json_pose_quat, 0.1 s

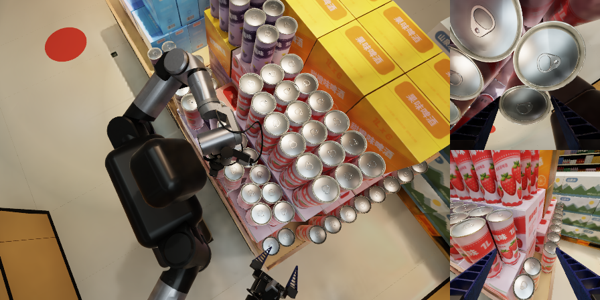R 245 -401 226, 88 40 -24, 42 -91 0, 103. L 226 19 209, 0 0 -100, -72 -70 0, 90. Camera 132 -195 1145, 14 25 -96, 87 -50 0
{"right": {"position": [0.245, -0.401, 0.226], "rotation": [0.131, -0.770, -0.168, -0.601], "gripper": 0.103}, "left": {"position": [0.226, 0.019, 0.209], "rotation": [0.000, -0.921, 0.389, -0.002], "gripper": 0.090}}

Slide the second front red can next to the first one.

{"left": {"position": [0.225, 0.019, 0.204], "rotation": [0.000, -0.921, 0.389, 0.000], "gripper": 0.088}}
